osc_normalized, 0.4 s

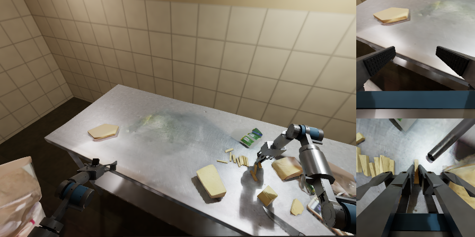R 600 -460 20, 25 -2 -97, -9 -100 0, 8. L 569 392 60, 73 0 -68, -1 -100 -2, 93. Base. Camera 51 1 863, 73 0 -68, 0 -100 -1

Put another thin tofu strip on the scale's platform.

[-0.023, -0.021, 0.342, -0.006, -0.004, 0.007, 0.85, 0.000, 0.000, 0.000, 0.000, 0.000, 0.000, -0.99, 0.000, 0.000, 0.000]
